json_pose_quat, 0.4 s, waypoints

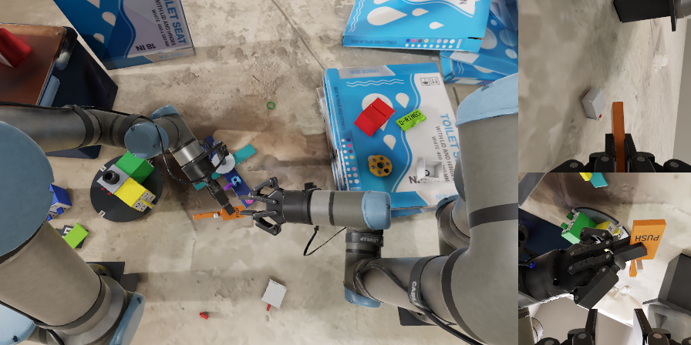R 211 34 307, 13 88 -46, -91 -8 -41, 33. L 218 81 211, -69 -55 -47, -38 -28 88, 10. Camera 75 7 945, 33 -1 -94, -1 -100 1
{"right": {"position": [0.211, 0.034, 0.307], "rotation": [0.463, -0.695, 0.497, 0.237], "gripper": 0.033}, "left": {"position": [0.218, 0.081, 0.211], "rotation": [0.466, 0.768, -0.379, -0.222], "gripper": 0.010}}

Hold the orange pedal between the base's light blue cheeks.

{"right": {"position": [0.204, -0.007, 0.234], "rotation": [0.461, -0.695, 0.498, 0.237]}, "left": {"gripper": 0.000}}
